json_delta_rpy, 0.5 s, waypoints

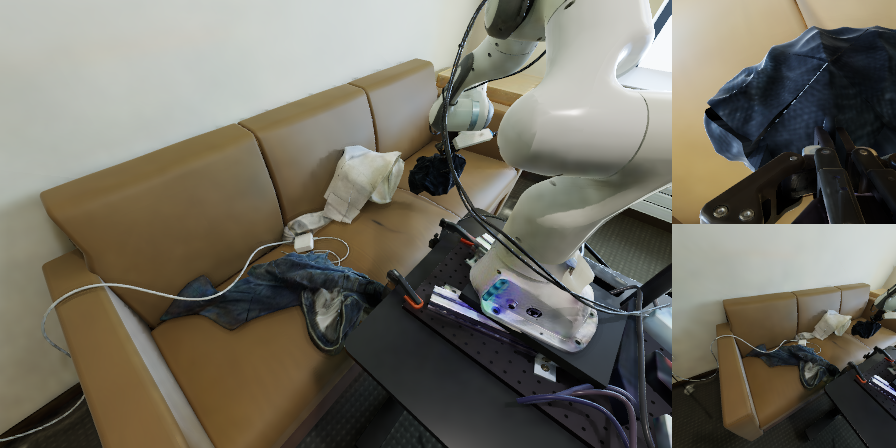R 420 -567 244, 13 -19 -97, 48 87 -10, 9. Camera 3 495 876, 51 -51 -69, -71 -70 0

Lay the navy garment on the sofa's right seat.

{"arm": {"position": {"x": 82.0, "y": -114.0, "z": -22.7}, "rotation": {"roll": -11.2, "pitch": -8.0, "yaw": 1.6}, "grip": 0.00}}
